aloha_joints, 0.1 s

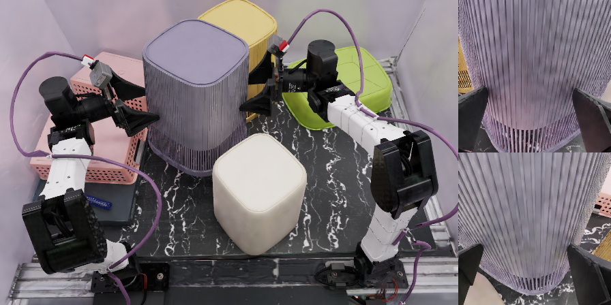R joints 19 103 80 17 -67 1, 387 -2 289, 7 100 -6, 99 -7 -11, 92. L joints 16 80 57 19 83 -2, 348 233 303, 40 -92 -1, -91 -39 10, 92. Camera -193 23 952, 52 2 -85, -1 -100 -3
[0.284, 1.397, 1.003, 0.324, 1.455, -0.034, 1.00, 0.330, 1.803, 1.401, 0.291, -1.164, 0.021, 1.00]

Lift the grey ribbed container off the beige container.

[0.222, 1.421, 0.888, 0.147, 1.473, 0.319, 1.00, 0.397, 1.866, 1.304, 0.403, -1.231, -0.117, 1.00]
